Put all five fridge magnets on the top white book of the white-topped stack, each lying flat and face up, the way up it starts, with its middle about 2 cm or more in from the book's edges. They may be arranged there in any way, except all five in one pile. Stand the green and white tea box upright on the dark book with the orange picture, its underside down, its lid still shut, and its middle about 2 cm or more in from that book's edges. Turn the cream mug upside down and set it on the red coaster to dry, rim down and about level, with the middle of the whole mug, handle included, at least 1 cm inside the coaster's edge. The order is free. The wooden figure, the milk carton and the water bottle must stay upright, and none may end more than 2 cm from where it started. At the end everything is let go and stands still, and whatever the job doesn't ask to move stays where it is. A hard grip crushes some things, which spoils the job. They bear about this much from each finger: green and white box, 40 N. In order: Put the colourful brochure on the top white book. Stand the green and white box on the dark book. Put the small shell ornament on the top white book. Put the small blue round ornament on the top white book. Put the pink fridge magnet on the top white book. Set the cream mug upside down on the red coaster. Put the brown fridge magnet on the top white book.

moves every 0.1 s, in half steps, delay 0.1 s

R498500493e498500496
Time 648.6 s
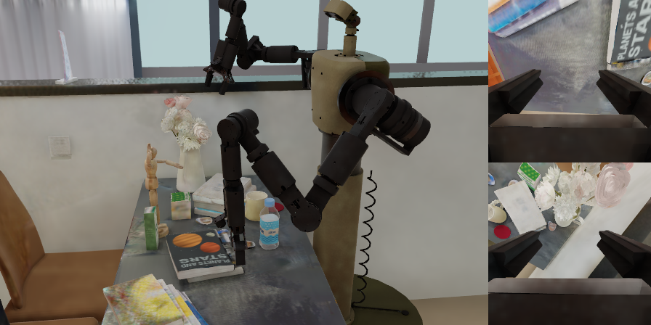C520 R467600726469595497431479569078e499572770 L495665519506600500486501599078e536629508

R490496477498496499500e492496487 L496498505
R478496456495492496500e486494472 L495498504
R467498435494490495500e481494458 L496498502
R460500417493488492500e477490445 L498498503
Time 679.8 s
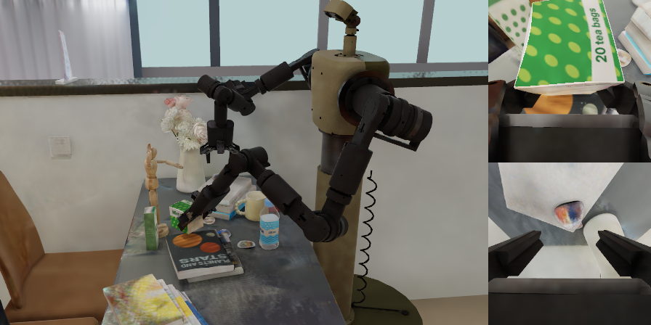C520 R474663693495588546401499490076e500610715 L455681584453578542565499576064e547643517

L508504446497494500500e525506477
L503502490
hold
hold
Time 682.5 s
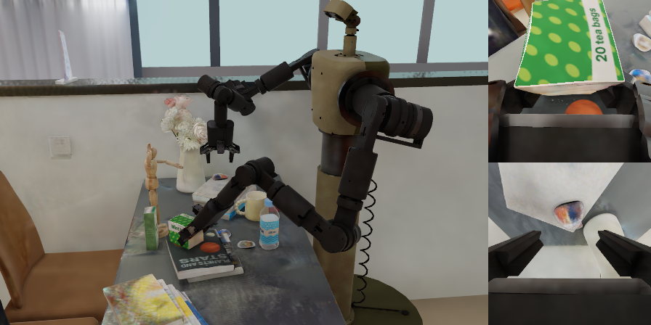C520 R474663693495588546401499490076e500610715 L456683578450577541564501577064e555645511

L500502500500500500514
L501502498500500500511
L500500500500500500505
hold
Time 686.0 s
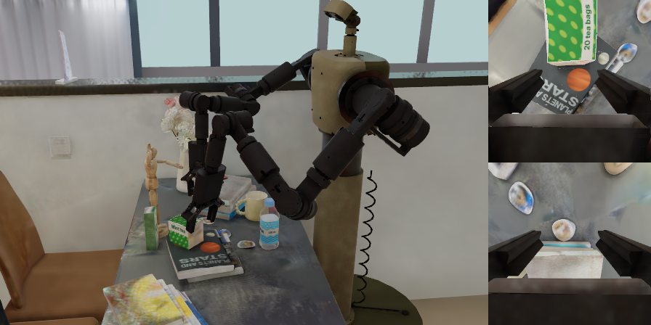C520 R461678638498600494407500536076e505607697 L465670570480597516563500577076e527625519

hold
R506538495e509520502
R520608487e526550499
R527620488e530554500
R519562495e516530502
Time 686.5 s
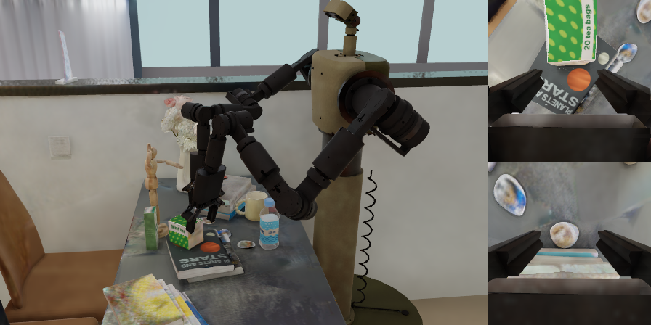C520 R465695637498600495407500537076e507611697 L465670570480597516563500577076e527625519

R506512499
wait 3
R500502500
R500504500
R499504502
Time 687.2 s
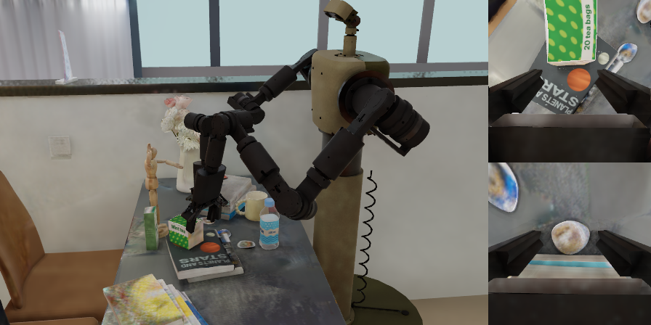C520 R465696636498600495407500536076e509614697 L465670570480597516563500577076e527625519

R499506502
R499506502503500500500
R500504500e495486494
R500504500
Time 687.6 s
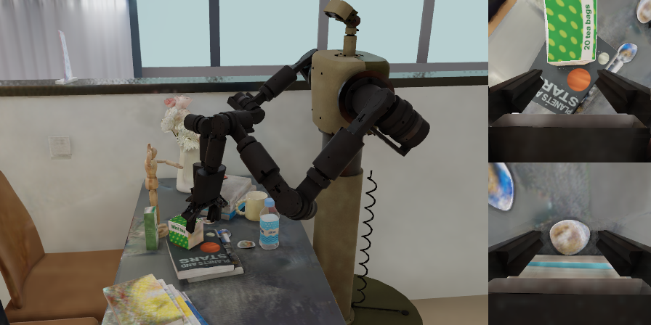C520 R465698636498600496407500537076e509613696 L465670570480597516563500577076e527625519

R499502502501500498500
R499504502
R500506500
hold
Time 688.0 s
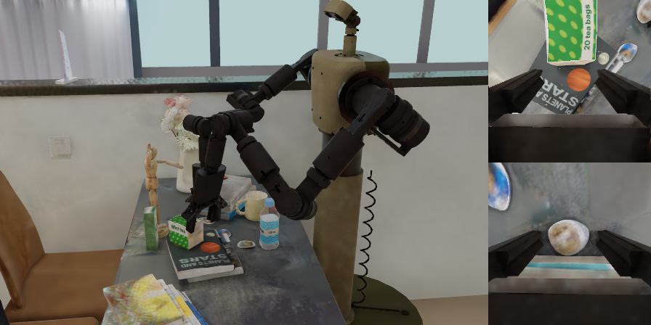C520 R464698637499600497407500537076e508611695 L465670570480597516563500577076e527625519

R500504500
hold
R500504500
R500506500
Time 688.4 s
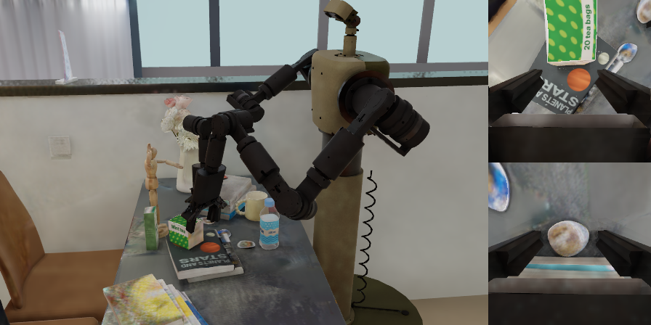C520 R464699637499600497407500537076e508611695 L465670570480597516563500577076e527625519

R500506500e498490496
R500504500e498490496
R502504501
R500504500
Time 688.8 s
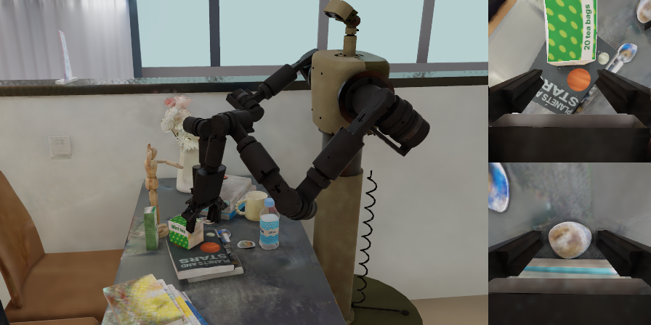C520 R465700636499600496407501536076e508611696 L465670570480597516563500577076e527625519

R500506500e500492493
R500506500
hold
R500502500e502494491
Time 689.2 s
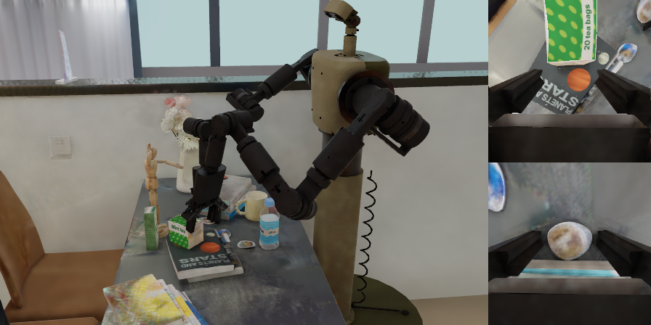C520 R465701636499600496407500536076e508611696 L465670570480597516563500577076e527625519

R500504500e502494491
R500506500e502494491
R500506500e502494491
R500500500
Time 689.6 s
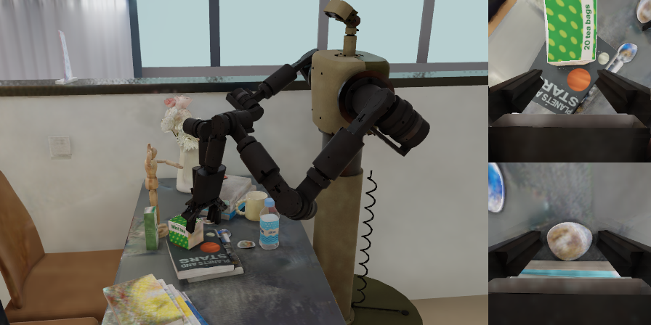C520 R464701636499600496407500537076e507610696 L465670570480597516563500577076e527625519

R500500500
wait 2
R500494500500500500495
R500488500500500500495
R500490500500500500492
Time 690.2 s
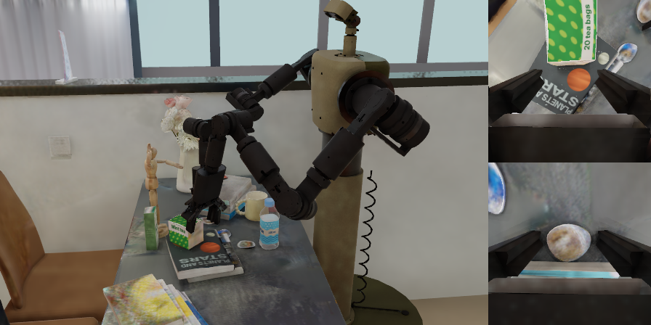C520 R464700636499600496407500536073e507610696 L465670570480597516563500577076e527625519

R500494500500502500492
R502498501500502500492
R500500500500500500492
R499500502500500500492
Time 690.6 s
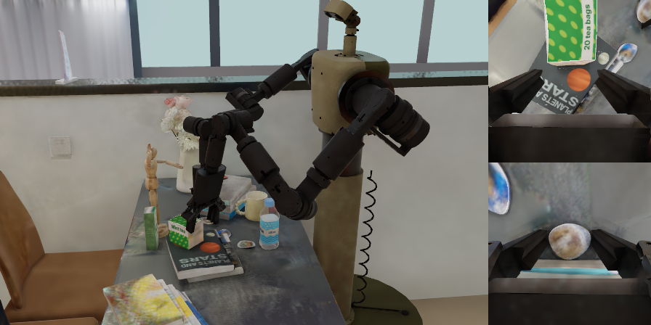C520 R464699636498600496407500537061e507610696 L465670570480597516563500577076e527625519

R500500500500500500492
R502502501500500500492
R500500500500500500495
R500500500500500500495
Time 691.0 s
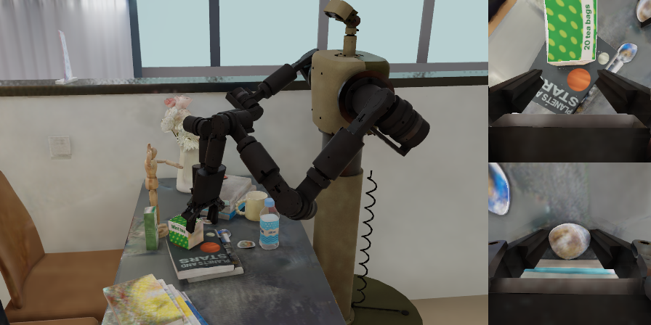C520 R464699636498600496407500537059e507610696 L465670570480597516563500577076e527625519

R500480497500500500506
R504462495
R513444482
R522432471
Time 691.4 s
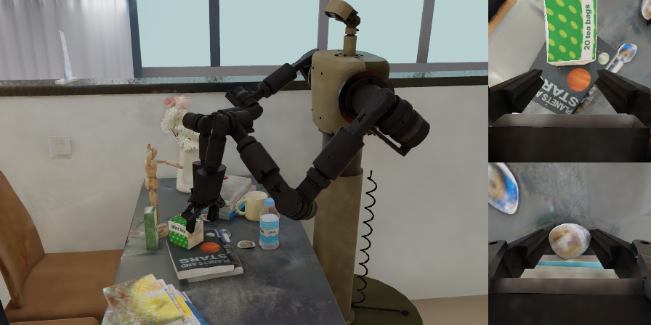C520 R465693635499600497407500538059e507608695 L465670570480597516563500577076e527625519

R527428465
R526426462
R525424464
R525424464
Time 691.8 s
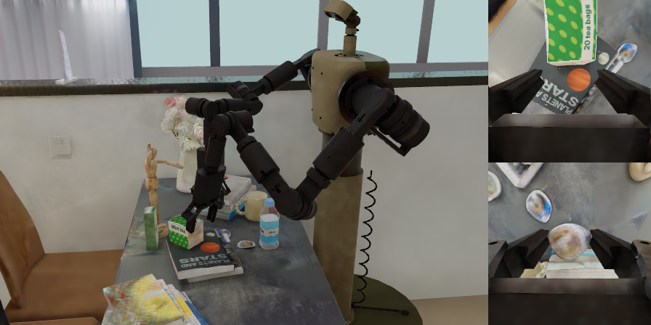C520 R470679628499600497407500538059e506603691 L465670570480597516563500577076e527625519

R514458478
R503490492e496486499
Re494492505
hold
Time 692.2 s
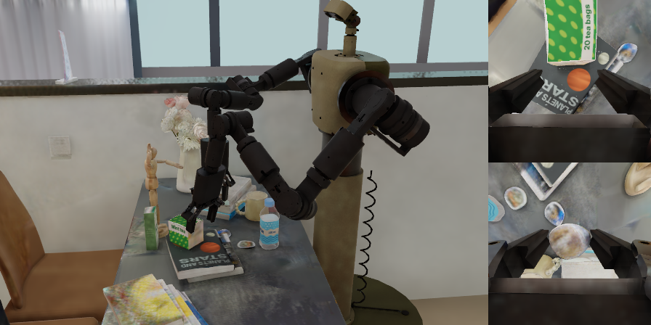C520 R474671624499600497407500537059e506598688 L465670570480597516563500577076e527625519

hold
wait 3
R491502518e494508515
R470508560498502499500e478528551
R449518610498504499500e469548590
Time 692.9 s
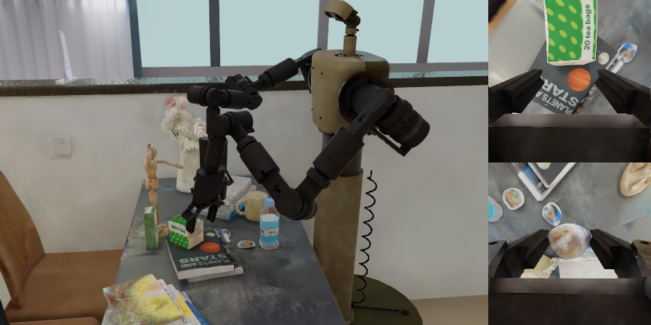C520 R470671629498600495407500537059e504600695 L465670570480597516563500577076e527625519

R445522642501506498500e474556611
R458522641503506500500e483548605
R475514599502506501500e492532574
R490508543e498512529
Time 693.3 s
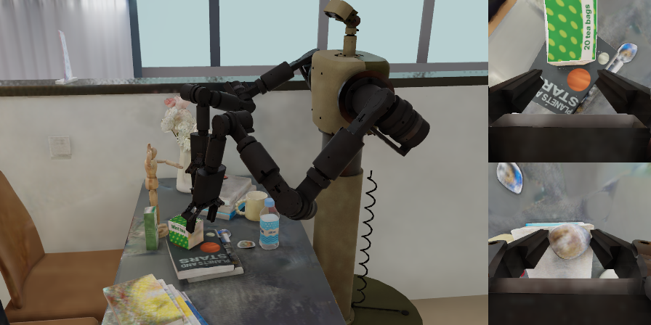C520 R461674654498600497409500541059e500608711 L465670570480597516563500577076e527625519

R500502507
hold
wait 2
R500508500
R500516500
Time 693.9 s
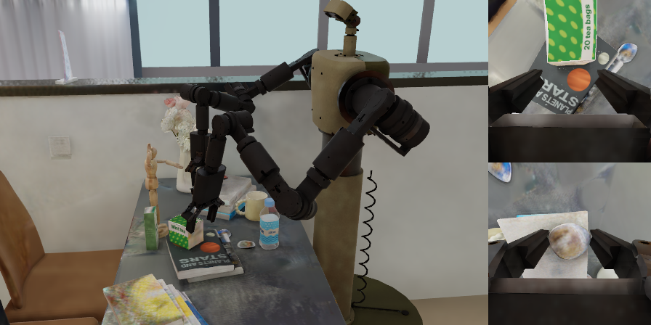C520 R461676657498600497409500542059e500610715 L465670570480597516563500577076e527625519

R500520500
R500520500
R500510500501498498514
R500502500503498500512
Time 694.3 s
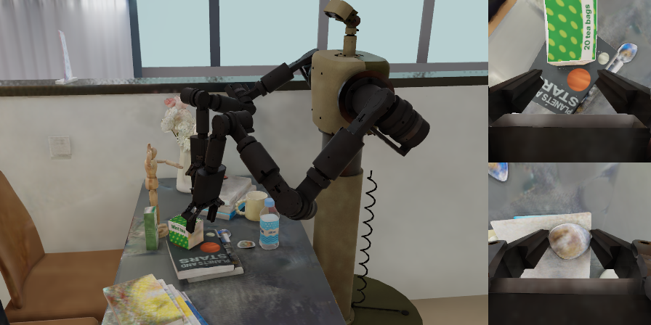C520 R461679657499600497409501541061e501612715 L465670570480597516563500577076e527625519

R500500500502500501509
hold
hold
hold
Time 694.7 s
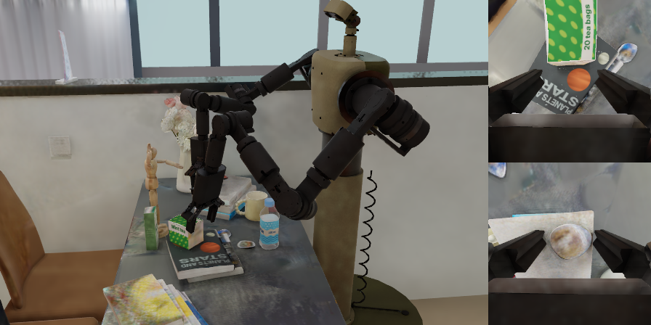C520 R461680657499600498409500541069e501611713 L465670570480597516563500577076e527625519

hold
R503470490
R507442480
R512436471497500500509
R515438464499500502509
R510466477500500500507
